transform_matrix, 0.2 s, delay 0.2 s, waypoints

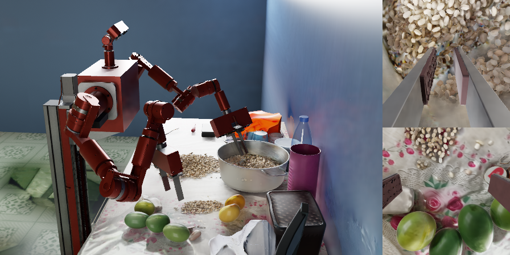R 317 -420 94, 22 2 -98, 56 -82 11, 94. L 555 -38 90, 42 -35 -84, -83 -53 -19, 17. Camera 521 -1775 826, -10 93 -34, 99 10 0
right matrix: 0.798 0.561 0.221 0.317 0.572 -0.820 0.017 -0.420 0.190 0.113 -0.975 0.094; gripper: 0.094
left matrix: 0.376 -0.827 0.419 0.555 -0.774 -0.528 -0.348 -0.038 0.509 -0.193 -0.839 0.090; gripper: 0.017

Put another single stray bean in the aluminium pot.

left matrix: 0.370 -0.880 0.298 0.511 -0.852 -0.449 -0.268 0.018 0.370 -0.154 -0.916 0.155
